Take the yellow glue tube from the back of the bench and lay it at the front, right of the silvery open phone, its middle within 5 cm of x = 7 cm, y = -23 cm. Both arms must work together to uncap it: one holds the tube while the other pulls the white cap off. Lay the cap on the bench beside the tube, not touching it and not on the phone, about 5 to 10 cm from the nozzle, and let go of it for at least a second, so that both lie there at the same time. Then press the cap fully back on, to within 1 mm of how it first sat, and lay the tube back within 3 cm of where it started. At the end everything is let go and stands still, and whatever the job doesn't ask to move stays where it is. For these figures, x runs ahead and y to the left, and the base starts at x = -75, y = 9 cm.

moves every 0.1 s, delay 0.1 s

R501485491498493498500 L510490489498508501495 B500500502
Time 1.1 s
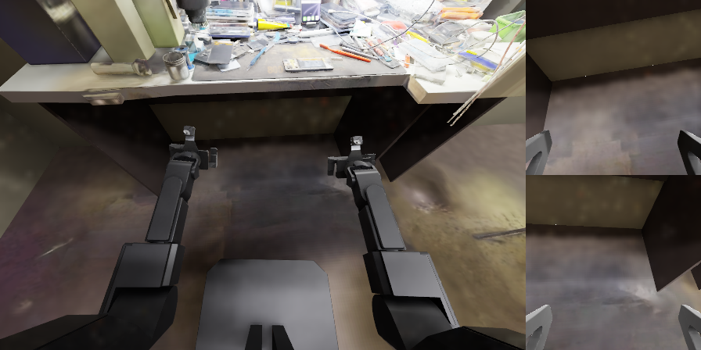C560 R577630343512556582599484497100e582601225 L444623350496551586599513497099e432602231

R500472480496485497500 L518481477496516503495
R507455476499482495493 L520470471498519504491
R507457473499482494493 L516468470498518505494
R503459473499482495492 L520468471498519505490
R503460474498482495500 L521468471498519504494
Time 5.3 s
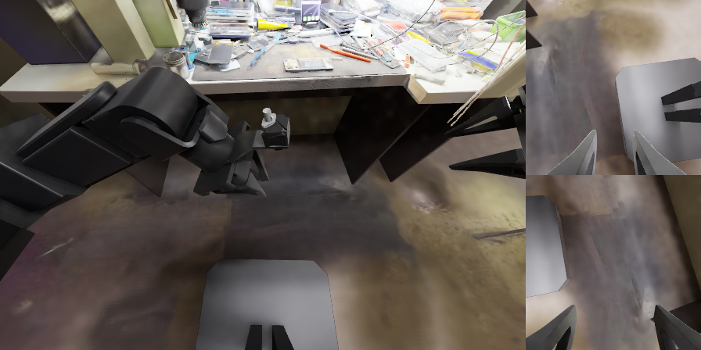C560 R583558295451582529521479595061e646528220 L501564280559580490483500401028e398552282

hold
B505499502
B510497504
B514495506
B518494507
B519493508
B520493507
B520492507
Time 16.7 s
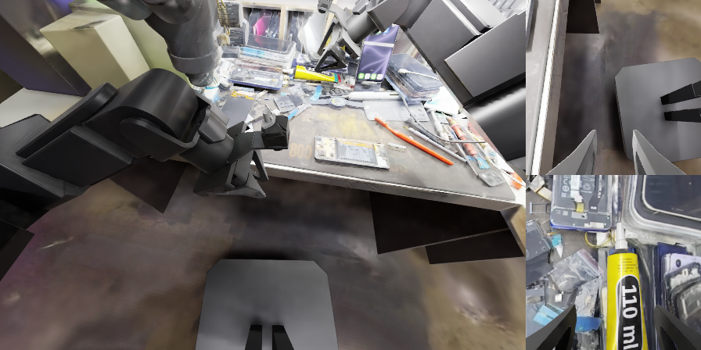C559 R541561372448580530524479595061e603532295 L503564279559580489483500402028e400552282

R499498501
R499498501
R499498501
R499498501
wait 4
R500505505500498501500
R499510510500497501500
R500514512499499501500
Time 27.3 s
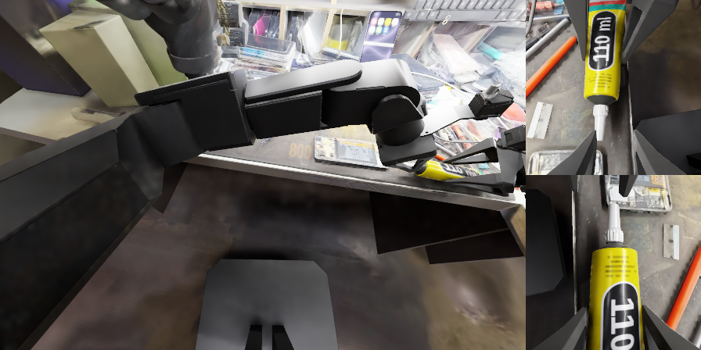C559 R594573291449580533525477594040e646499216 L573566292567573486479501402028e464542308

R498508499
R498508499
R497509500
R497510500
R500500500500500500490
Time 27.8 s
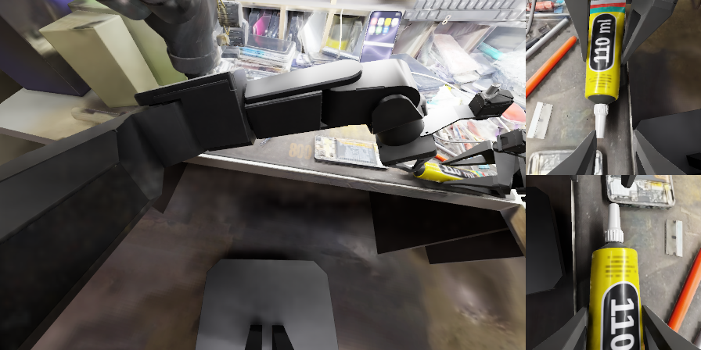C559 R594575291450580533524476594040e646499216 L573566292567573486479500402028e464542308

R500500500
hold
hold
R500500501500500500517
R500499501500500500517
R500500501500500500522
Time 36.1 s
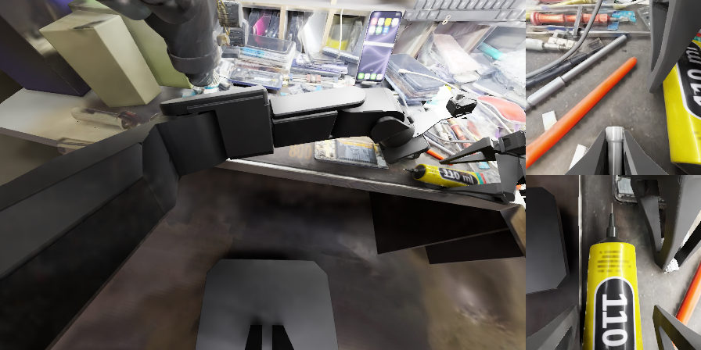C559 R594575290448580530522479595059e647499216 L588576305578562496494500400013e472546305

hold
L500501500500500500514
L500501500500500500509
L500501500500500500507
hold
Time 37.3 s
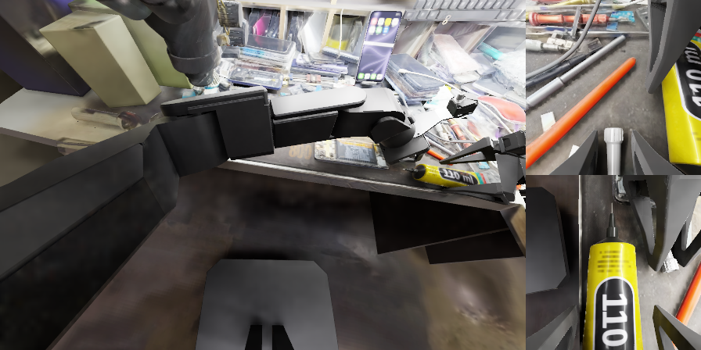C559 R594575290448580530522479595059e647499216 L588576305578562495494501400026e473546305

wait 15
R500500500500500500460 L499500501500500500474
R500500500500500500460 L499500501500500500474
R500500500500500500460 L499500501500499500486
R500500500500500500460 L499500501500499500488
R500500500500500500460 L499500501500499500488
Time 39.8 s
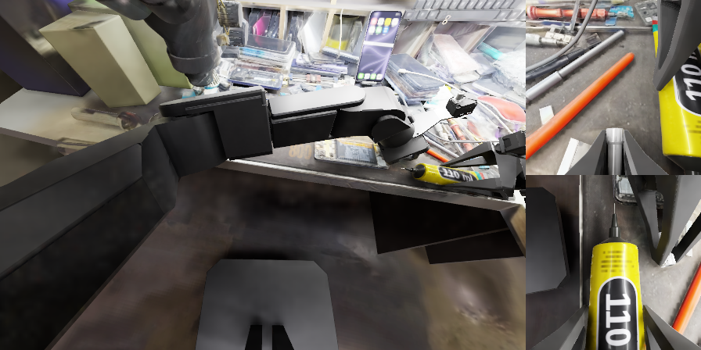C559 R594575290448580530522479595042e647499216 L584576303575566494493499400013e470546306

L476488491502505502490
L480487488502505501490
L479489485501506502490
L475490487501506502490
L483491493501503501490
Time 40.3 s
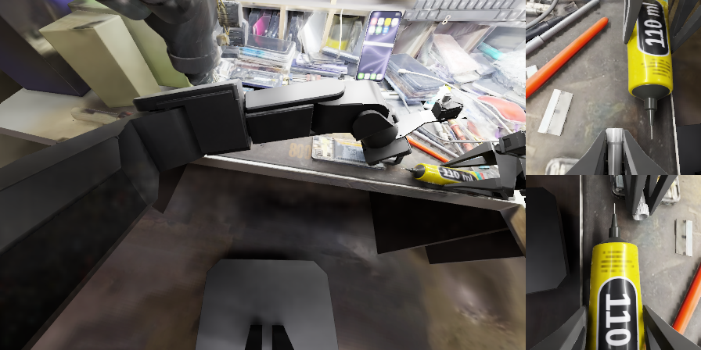C559 R594575290448580530522479595042e647499216 L573575300570570490487499401013e462544307

L488491490501504502490
L489493487501504502490
L488493488502504502490
L489493489501504501490
L492493492501503501490
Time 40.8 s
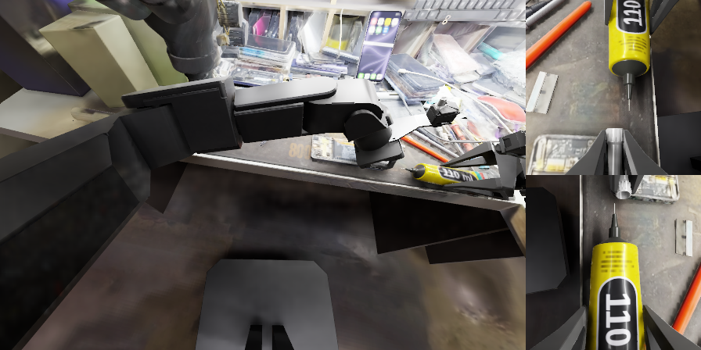C559 R594575290448580530522479595042e647499216 L569575297567573488483499401013e459543308

L497494493
L501494493
L504495492
L505495492
L505495492
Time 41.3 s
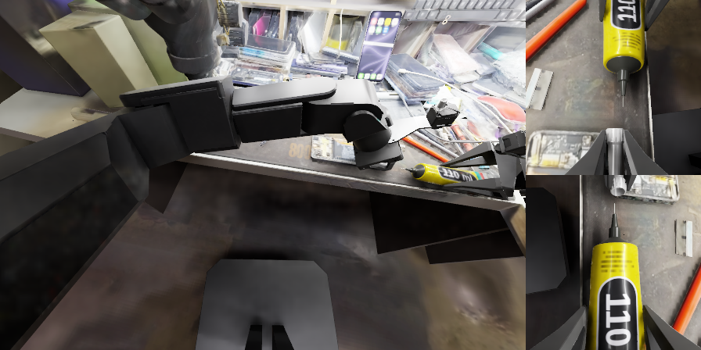C559 R594575290448580530522479595042e647499216 L569575296567574488484499401013e459543308

L503495492
L502495493
L501495493
L501495493
L501495494
L501496495
L501496495
L501496496
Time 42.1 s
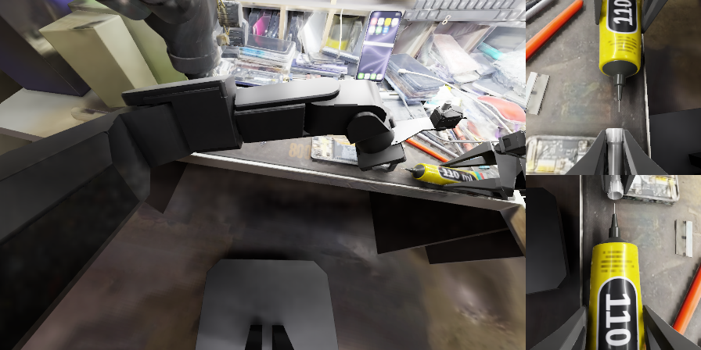C559 R594575290448580530522479595042e647499216 L569575295566574488482500402013e459542308

L501496498
L501497500
L501497500
L500498500
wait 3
L504499501
L507499501
L510500501
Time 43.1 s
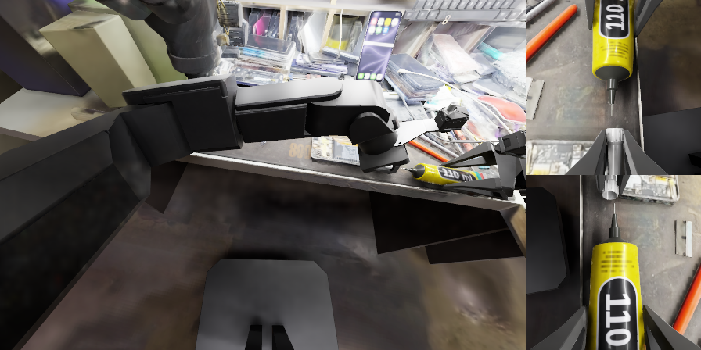C559 R594575290448580530522479595042e647499216 L570574293567573487481500402013e461542308

L510502502
L508504506
L507504506
L507504506
L508505505
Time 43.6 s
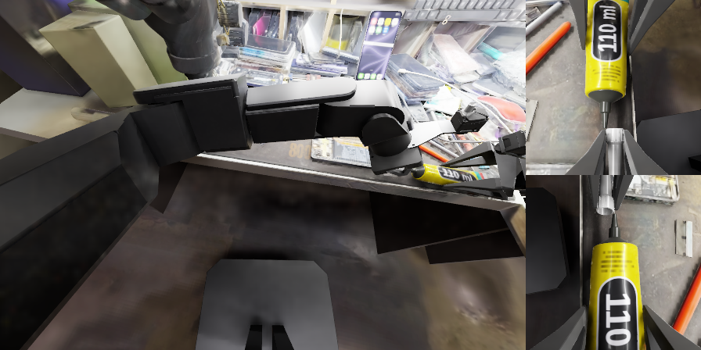C559 R594575290448580530522479595042e647499216 L574573292567573486480500402013e464542308

L506505506
L502505506
L501504505
L501503504
L501503504
L501503504
L501503504
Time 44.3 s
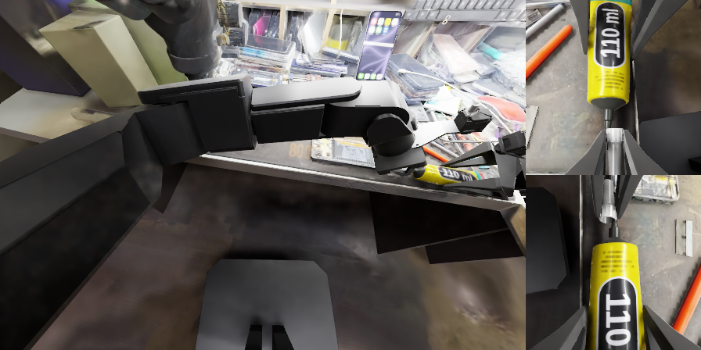C559 R594575290448580530522479595042e647499216 L576573292567573487481500402013e466542308

L501502503
L500501502
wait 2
L501500501
L503500501
L505500501
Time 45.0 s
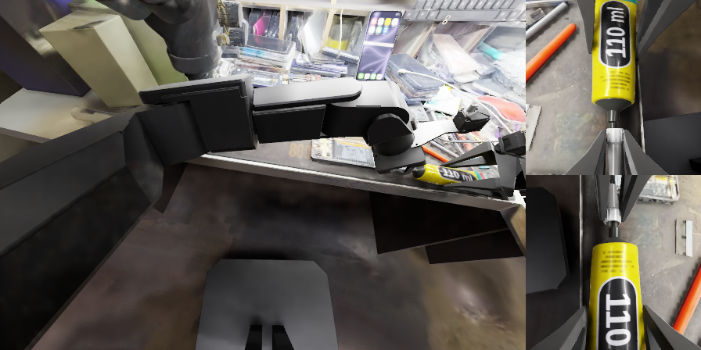C559 R594575290448580530522479595042e647499216 L576574293567573487481500402013e467542308

L507499500
L507500499
L506500500
L506500499
L507500499
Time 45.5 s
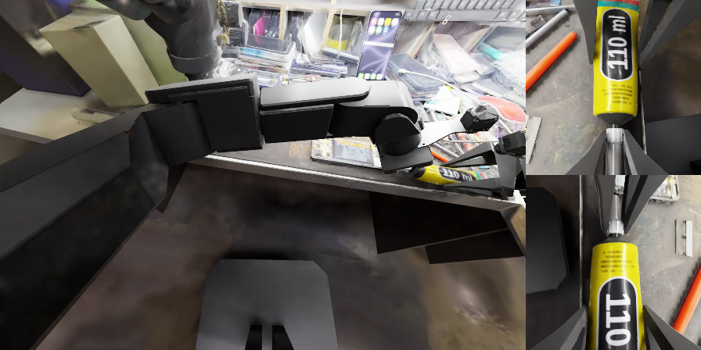C559 R594575290448580530522479595042e647499216 L579574293566574487481500402013e469541307

L509500499
L509500499
L511500498
L512500497
R498499499 L511500497
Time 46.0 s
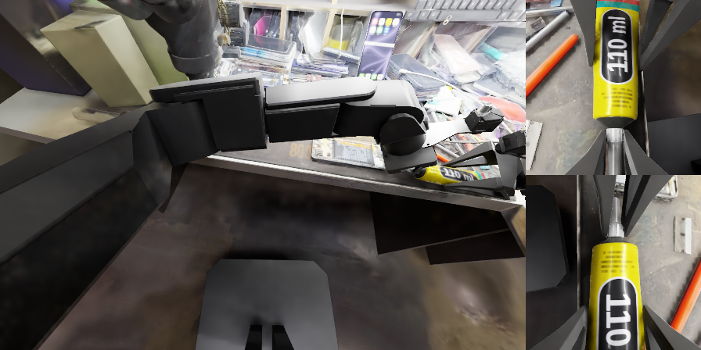C559 R596575290450581530522479595042e647499216 L580574293566574488481500402013e471541307

R496499499 L509499497e507495500
R495499498 L500500500500500500490
R495499498 L500500500
R494499498
R494499498
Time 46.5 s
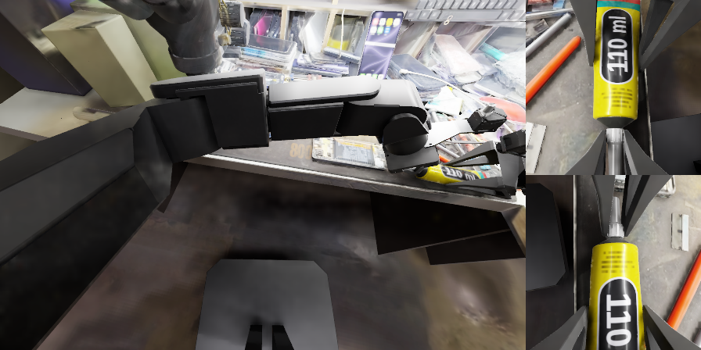C560 R593578294450581530522479595042e644502221 L578577297566574489482501402013e468542311

R494499498 L500500500499500499518
R494499498 L499500500499500500518
R494499498 L487491501499499500515
R497500498 L476481502
R499489503 L466477495
R500479507 L463477491
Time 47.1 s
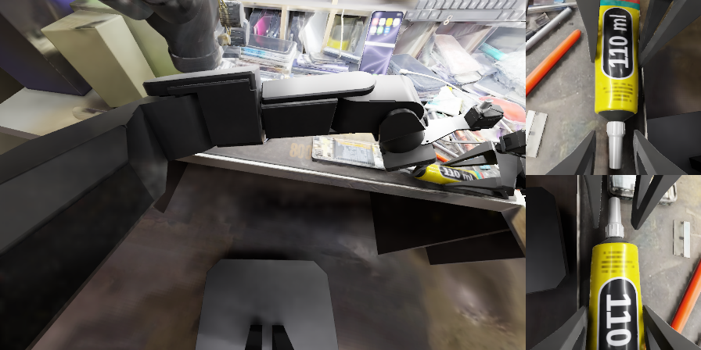C559 R594575289448581528522481596042e647501216 L575570295565575490483501401029e467539308

R502477512 L471485485
R496480519503501500490 L472488480500502498500
R490484523 L469490477
R484482528504500502490 L466492477
R482487528503501501490 L468493476
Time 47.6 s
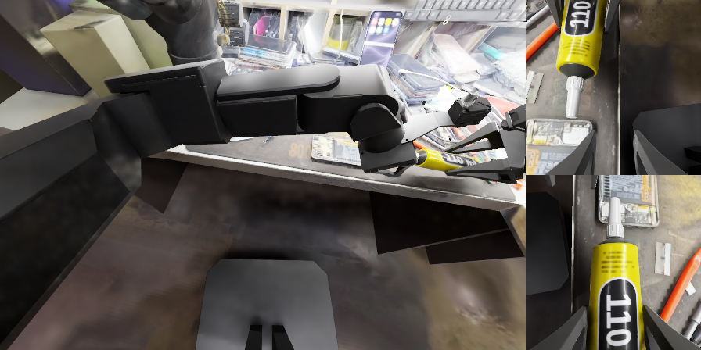C559 R589566296447580528521481596042e647509220 L562566288565575490483502402029e454538309

R480493529 L468494476
R472496531503500502490 L467493475
R483497520 L477495483
R486498518 L478495483e480511493
R484498523 L473494482e477512491
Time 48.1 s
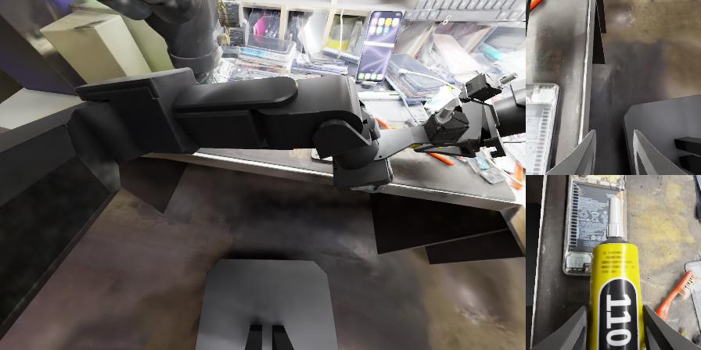C559 R580565306449581529521479595042e646526232 L550565281565575490482502402029e444541308

R472497530 L467494477
R481499518 L477494483
R485499518 L478494484
R484499523499501499490 L473494482
R473497529 L466494478
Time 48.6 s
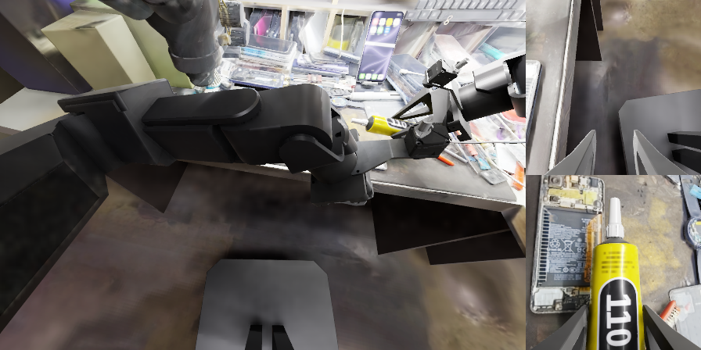C559 R569564316449581529521479595041e642534244 L539564274565575489482501402029e436543305

R482498520 L477495483
R486499519 L488496490
R484500524 L495497497
R473497530 L495498498
R483499520 L495498498
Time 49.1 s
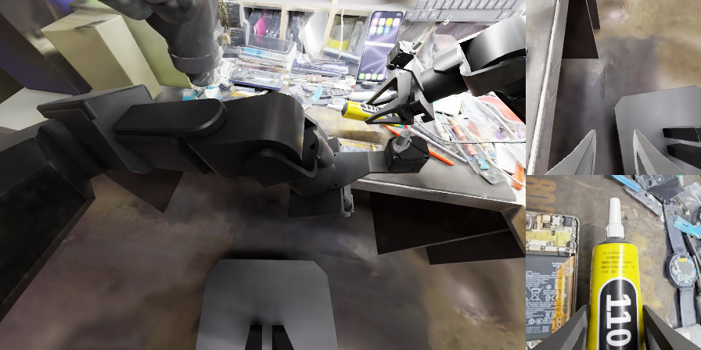C559 R557563326447580528520480596041e634540258 L534563270566574488481501402029e431544304

R487500520501501500490 L495498498
R485501525 L496499498
R475499530 L498499499
R482498520
R487499520500501499490
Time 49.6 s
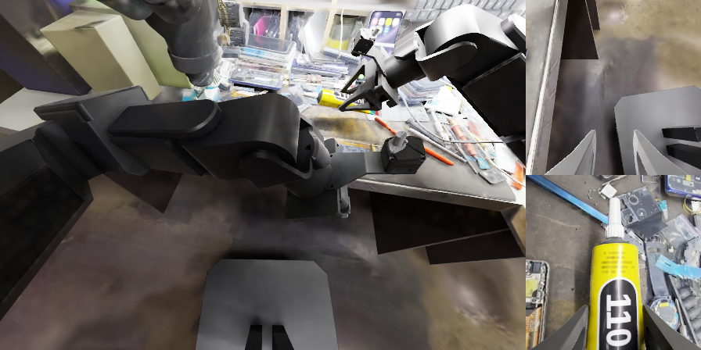C559 R545563335445579528519479596041e625543271 L533562270566574488482501402029e430544303

R485501525
R475499531
R482499520e484493520
R491501524499501499490e486490517
R495503531
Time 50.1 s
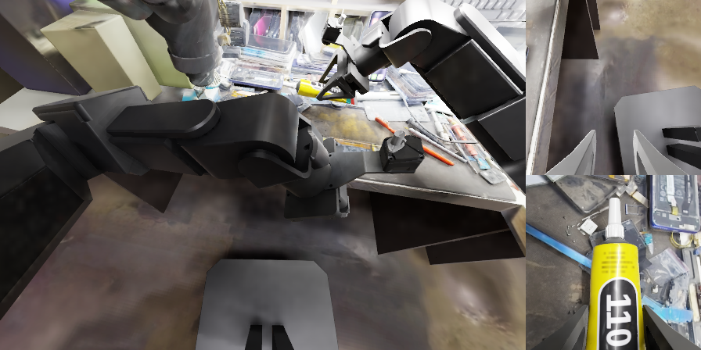C559 R537564344446580527517479596041e616542281 L533562270566574489482501402029e430544303

R490501537
R494502537
R506504537
R515505537499504499490
R512504524499503499490
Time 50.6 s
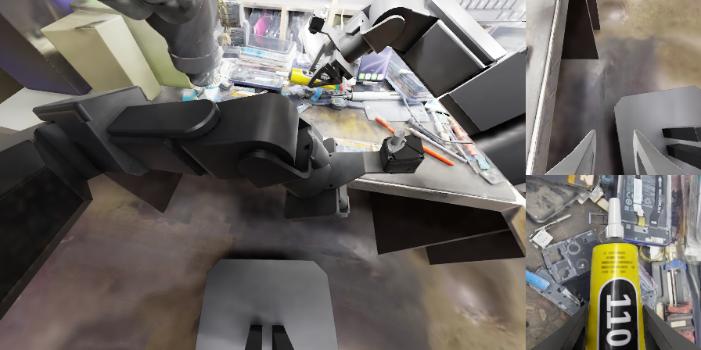C559 R535564360446579527518479596041e608539289 L533562270566574488482501402029e430544303

R509503519
R508503518
R508501520
R508500517
R507502513
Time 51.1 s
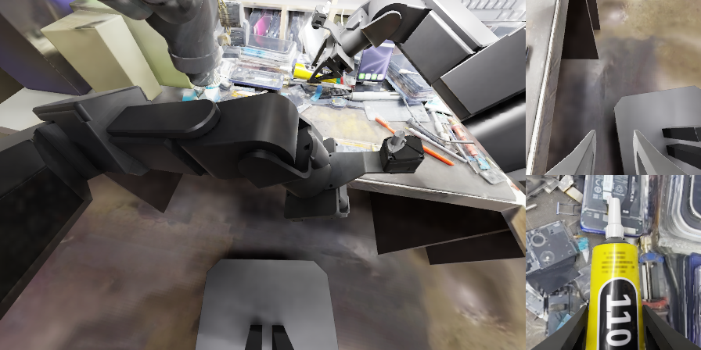C559 R537565367446580527518480596041e604536293 L533562270566574488482501402029e430544303

R506502512
R506501511
R506500511
R506500511
R505500509
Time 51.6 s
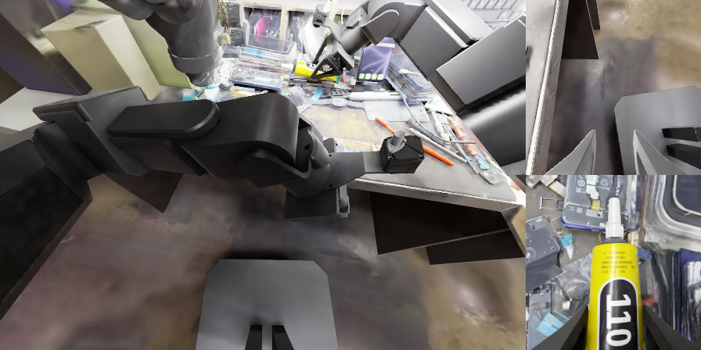C559 R538566371446580527518480596041e602534294 L533562270566574488482501402029e430544303

R505499506
R504499503
R504500503
R504499503
R504499503
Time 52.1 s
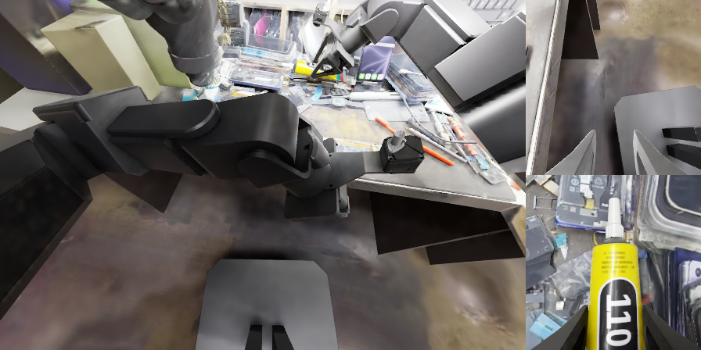C559 R539566372446580527519480596041e601534295 L533562270566574488482501402029e430544303

R503499502
R502500501
hold
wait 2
R501502502
R502505503
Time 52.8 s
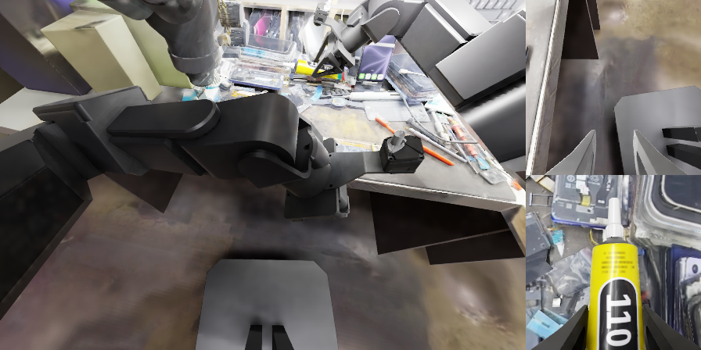C559 R540566372447580528519479596041e601533295 L533562270566574488482501402029e430544303

R501504503
R499504502
R499504503501500501490
R499504503
R499505502
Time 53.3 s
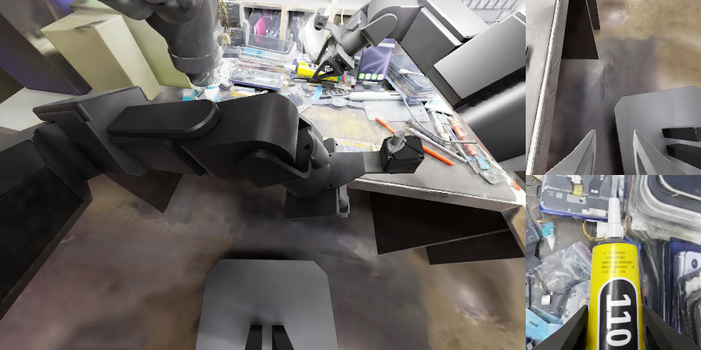C559 R541569374447580529520478596041e601533296 L533562270566574488482501402029e430544303

R499507502
R499506501
R499506502
R499508502
R499506501
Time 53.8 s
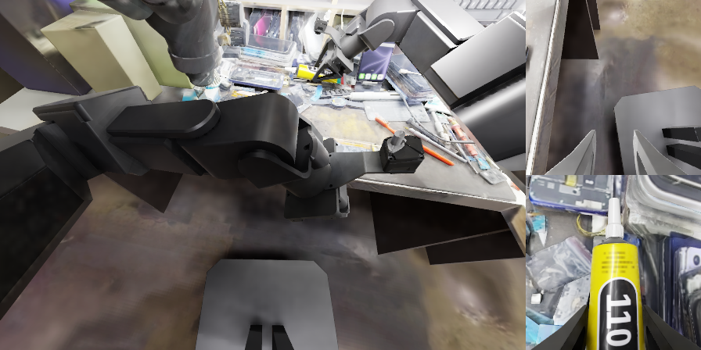C559 R542571375447580529520478596041e600533296 L533562270566574488482501402029e430544303

R499506501
R499509501
R499509501
R500500500500500500490
hold
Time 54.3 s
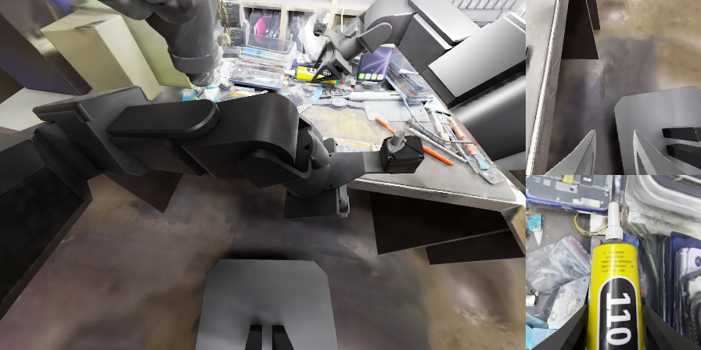C559 R541572376446579529519478596041e599533296 L533562270566574488482501402029e430544303

hold
hold
R499500500500500500518
R499501500500500500518
R499501500500500500517
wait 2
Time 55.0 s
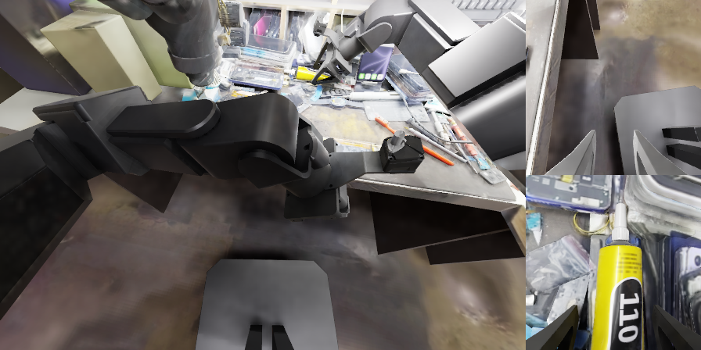C559 R541572376447579529519478596058e599533296 L533562270566574488482501402029e430544303

hold
hold
R500490497
R502480495
R502471489
R505468486
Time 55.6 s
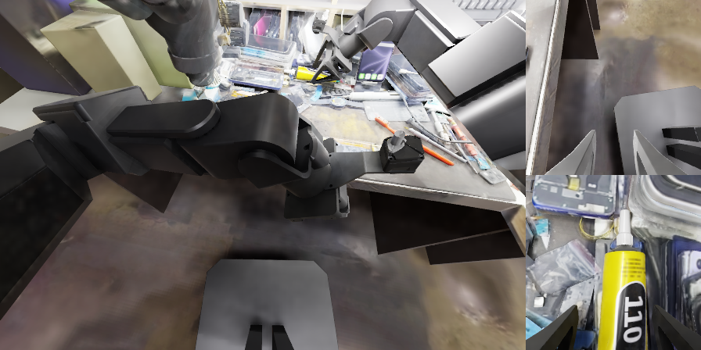C559 R540568373447580527519480596058e600533296 L533562270566574489482501402029e430544303

R507476483
R504487482
R502493482
R502499483
R503502486
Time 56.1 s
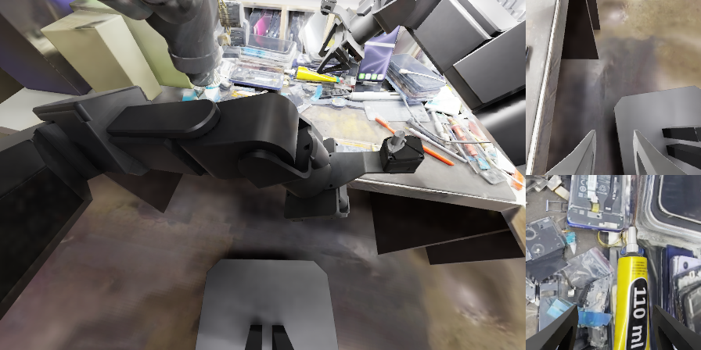C559 R541560367447579530519477595058e606533292 L533562270566574488482501402029e430544303

R503501488
R503500489
R503500489
R503500490
R503501492
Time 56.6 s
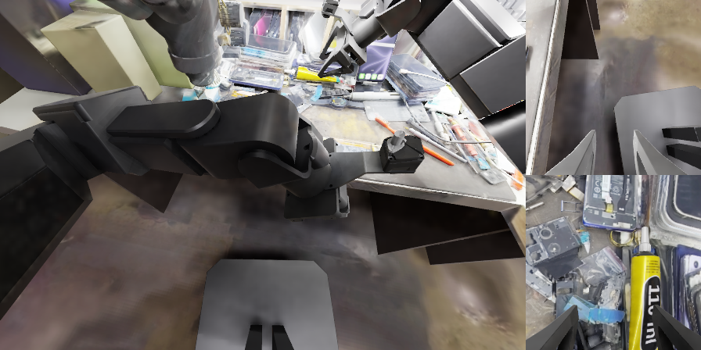C559 R541559363447579530519477595058e609534290 L533562270566574488482501402029e430544303

R503501494
R504502496
R505502497
R505502498
R505502498
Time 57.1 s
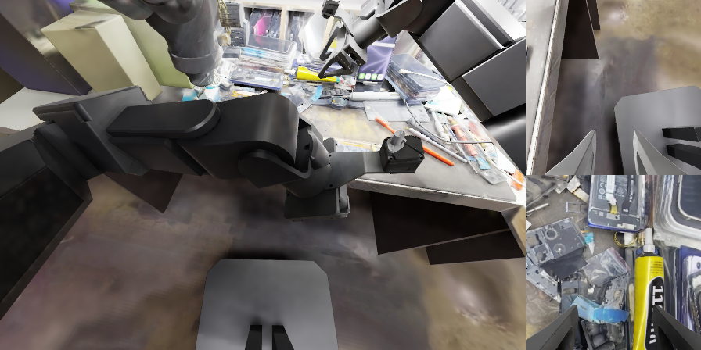C559 R541559362447579530519477595058e610535289 L533562270566574488482501402029e430544303

R503501498
hold
hold
hold
hold
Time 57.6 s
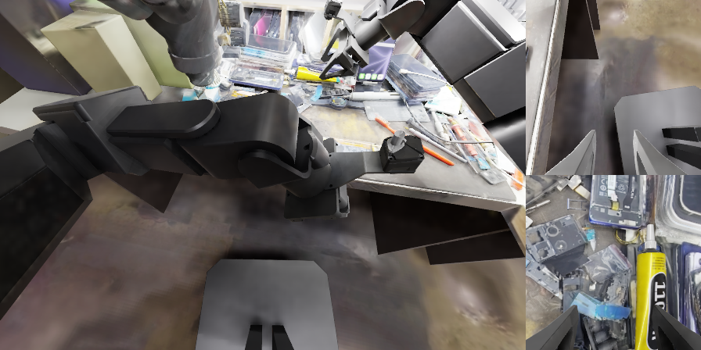C559 R541560362447579530519477595058e610535289 L533562270566574488482501402029e430544303

hold
hold
hold
hold
hold
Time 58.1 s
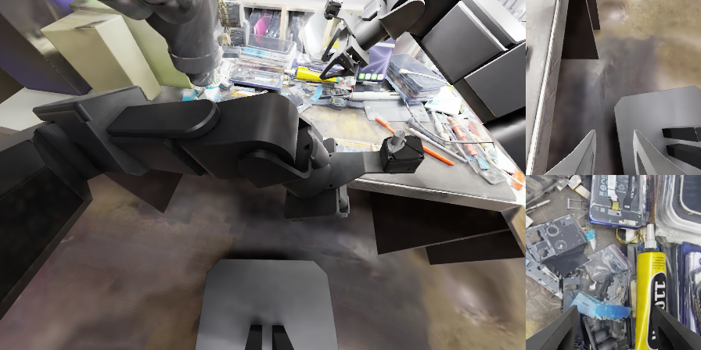C559 R541560362447579530519477595058e610535289 L533562270566574488482501402029e430544303

hold
hold
hold
hold
hold
